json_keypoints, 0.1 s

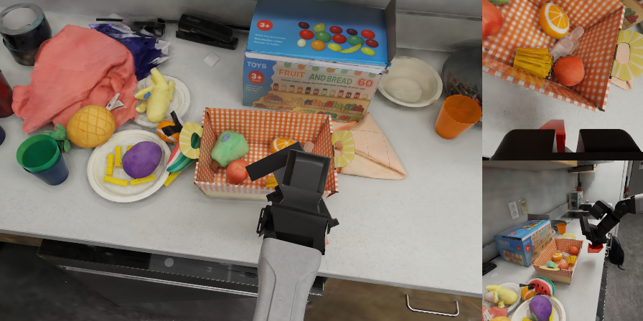R 434 -101 94, 55 -18 -82, 36 -83 42, 1. Camera 156 -1 769, 50 6 -86, 13 -99 0
{"arm": {"points": [368.5, -79.3, 192.3, 430.5, -92.4, 89.8, 437.9, -109.6, 98.6]}}

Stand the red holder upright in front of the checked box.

{"arm": {"points": [376.0, -79.3, 197.6, 430.1, -69.4, 90.5, 437.4, -87.6, 94.4]}}
